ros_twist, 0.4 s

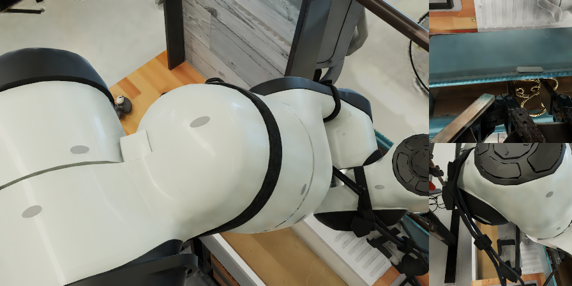R 765 -207 273, 41 2 -91, -5 100 0, 34. Camera 306 -251 1033, 30 38 -87, 79 -61 0

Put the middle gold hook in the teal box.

twist: {linear: {x: -0.002, y: -0.001, z: -0.026}, angular: {x: 0.00, y: 0.02, z: 0.01}}
gripper: {position: 0.000}
